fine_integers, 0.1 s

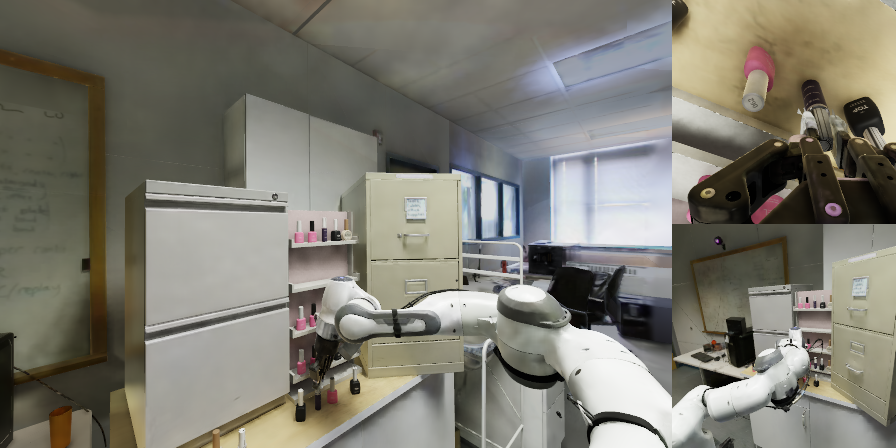R 732 -36 72, 22 12 -97, -43 90 2, 16. Camera 35 452 573, 77 -63 1, -63 -77 -1
73220,-3587,7156,-6312,28323,1013,1625

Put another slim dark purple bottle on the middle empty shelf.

73127,-3662,8312,-1358,28979,154,0
